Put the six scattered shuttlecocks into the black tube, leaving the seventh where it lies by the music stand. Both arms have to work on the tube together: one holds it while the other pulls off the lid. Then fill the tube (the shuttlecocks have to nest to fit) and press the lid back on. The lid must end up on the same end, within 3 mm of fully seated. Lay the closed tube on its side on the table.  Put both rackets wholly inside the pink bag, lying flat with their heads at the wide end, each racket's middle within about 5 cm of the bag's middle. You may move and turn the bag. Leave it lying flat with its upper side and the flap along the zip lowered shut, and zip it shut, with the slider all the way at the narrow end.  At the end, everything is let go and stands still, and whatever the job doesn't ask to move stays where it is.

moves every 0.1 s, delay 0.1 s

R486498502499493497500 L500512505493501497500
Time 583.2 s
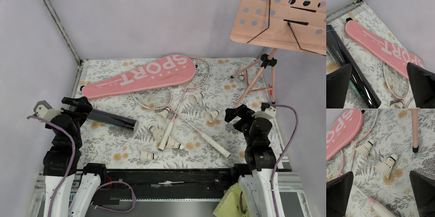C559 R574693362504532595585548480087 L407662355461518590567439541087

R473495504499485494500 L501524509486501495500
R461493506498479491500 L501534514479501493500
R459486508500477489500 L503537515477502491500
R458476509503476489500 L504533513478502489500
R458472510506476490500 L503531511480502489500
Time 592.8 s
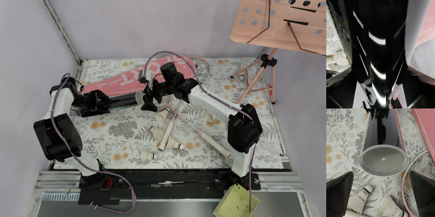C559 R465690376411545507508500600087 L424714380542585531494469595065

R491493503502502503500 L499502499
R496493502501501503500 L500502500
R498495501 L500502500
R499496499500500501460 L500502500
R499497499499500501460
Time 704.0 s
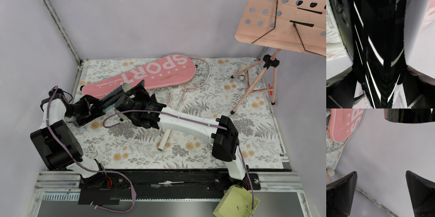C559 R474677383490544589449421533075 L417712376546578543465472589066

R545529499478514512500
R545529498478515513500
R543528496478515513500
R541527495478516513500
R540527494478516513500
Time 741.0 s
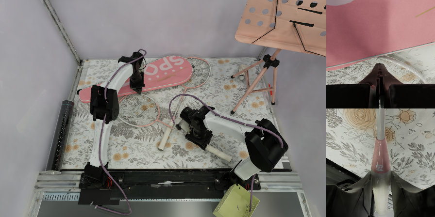C559 R541733336507600497554498584026 L459736419508597523600492498000

R500493499
R500493499
R500493499
R500493499
R500494499
R499495501
R499497502
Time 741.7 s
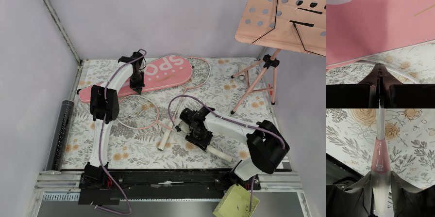C559 R541732335507600497552498585026 L459736419508597523600492498000

R498498503
R498499504
R498499504
R497499503
R497499503
R497499503
R498499502
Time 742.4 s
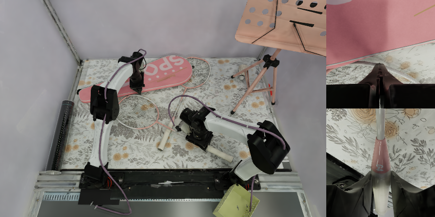C559 R541732335508600498552498586026 L459736419508597523600492498000

R499500502
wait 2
R496489501502501503490 L487485503501500501500
R493478502504502506490 L475469506502500502500
R491478504504505507490 L461469511504500503500
R490483505503509506490 L454473514506500504500
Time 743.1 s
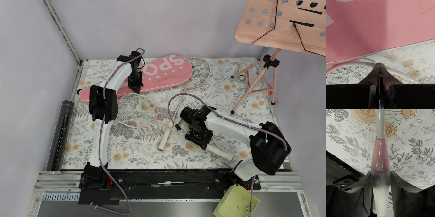C559 R540729336505600501552497586026 L456734420507597523600492499000

R490493505501511504490 L452486511505501505500
R493499502498511501490 L466496507503503505500
R493503504497513500490 L467501508503504505500
R491505507497515500490 L466502512504504505500
R489507509497518500490 L459500516506503506500
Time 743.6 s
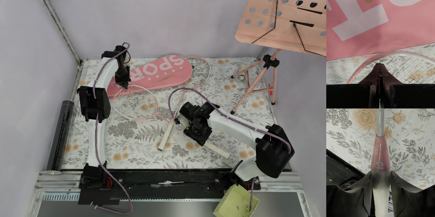C559 R536724339501600505558496581026 L440729422504596527600495501000

R491507507497516501490 L464497516506502505500
R491507507498517501490 L462497517507502506500
R491507508498518501490 L463496517507503506500
R488507511498519501490 L459496519508504506500
R490507510499516501490 L465497517507503505500
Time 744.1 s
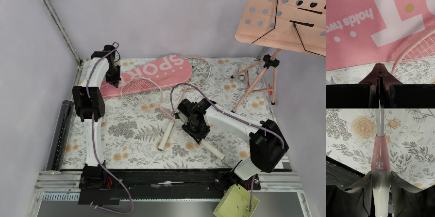C559 R534725342502600503572497569026 L424729426500595530600499502000

R490507510499516501490 L462497518507503505500
R491507509499517501490 L462497519507503506500
R490507511499519501490 L459497521508503506500
R492507509499516501490 L466497521507503506500
R492508508499517501490 L463499522507503506500
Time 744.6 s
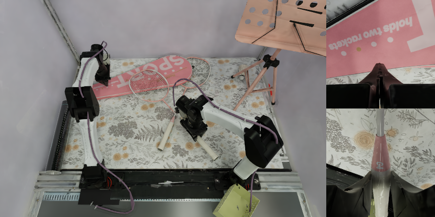C559 R531725345501600504582497558026 L410727428497594534600502502000

R492508508499518501490 L462502523507503506500
R491508510500520501490 L457508523505503506500
R493508509500516500490 L464515519503502505500
R493507509500517500490 L463518519503502505500
R493507509500517500490 L464518517502503505500
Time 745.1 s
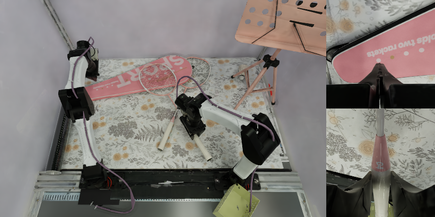C559 R529726346500600504590498543026 L395723433492591542600507504000

R493508510500519500490 L459514521504503506500
R495508508500516499490 L465513520504503505500
R495509508500518499490 L467526515502503504500
R495509508500520499490 L472538514501503504500
R495509508500520499490 L476543517501503504500
